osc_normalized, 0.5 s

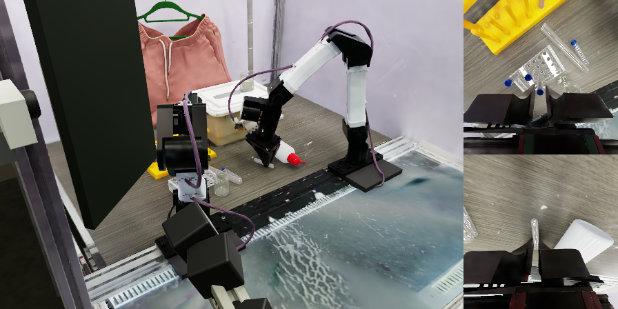R 174 -67 16, 25 8 -97, 32 -95 1, 11. L 184 196 76, 46 -26 -85, -50 -87 0, 24. Camera -684 659 723, 71 -48 -52, -57 -82 0

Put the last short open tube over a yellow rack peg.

[-0.013, -0.022, 0.148, -0.029, 0.025, -0.002, 1.00, -0.062, 0.032, 0.216, 0.025, 0.037, 0.000, 0.46]
